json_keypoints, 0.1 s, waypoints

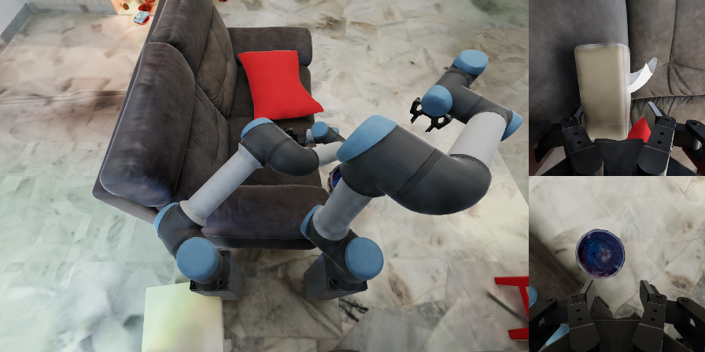R 479 -541 870, 9 -9 -99, -71 -71 0, 50. L 677 -33 527, 24 89 -38, 10 37 92, 60. Camera -155 47 1612, 48 0 -87, 0 -100 0
{"right": {"points": [467.9, -530.7, 989.4, 503.7, -516.6, 870.4, 453.8, -566.2, 870.3]}, "left": {"points": [648.5, -140.7, 573.0, 680.7, -18.6, 564.5, 672.8, -48.1, 490.2]}}

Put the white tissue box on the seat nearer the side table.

{"right": {"points": [468.2, -531.4, 989.0, 503.2, -516.7, 869.8, 453.4, -566.6, 869.8]}, "left": {"points": [649.1, -141.4, 571.0, 681.6, -19.3, 563.3, 673.7, -48.4, 488.7]}}
